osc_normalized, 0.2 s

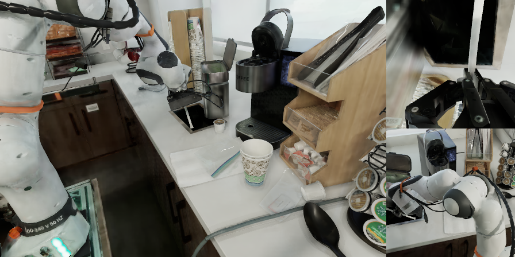R 567 386 78, 35 58 -73, -93 30 -20, 9. Camera 192 -551 488, 35 80 -49, 89 -45 -10

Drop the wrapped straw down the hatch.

[0.004, 0.016, -0.042, 0.003, -0.005, 0.010, 0.99]
